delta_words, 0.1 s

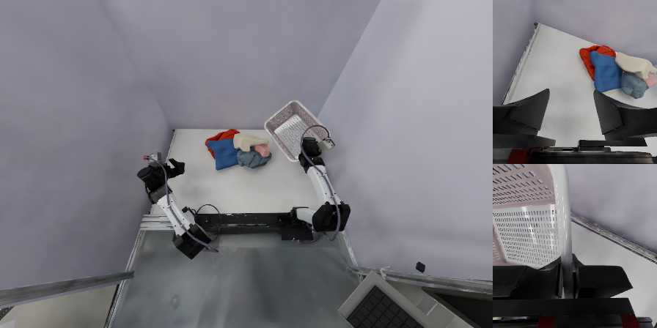R 400 712 530, 63 42 66, 58 31 -75, 12. L -372 728 429, 2 27 96, 94 -33 7, 88. Camera 957, 2 85 52, 100 -3 0

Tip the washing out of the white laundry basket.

R right 8 down 59 away 7 tipnear 4 cw 5 tipleft 11 close 12 L right 0
